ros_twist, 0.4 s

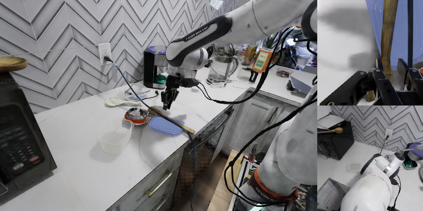R 501 -60 67, 0 25 -97, 2 97 25, 29. Camera 163 511 504, 47 -69 -55, -80 -60 7

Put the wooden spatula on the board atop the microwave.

twist: {linear: {x: 0.001, y: 0.006, z: -0.029}, angular: {x: 0.04, y: 0.00, z: -0.03}}
gripper: {position: 0.029}
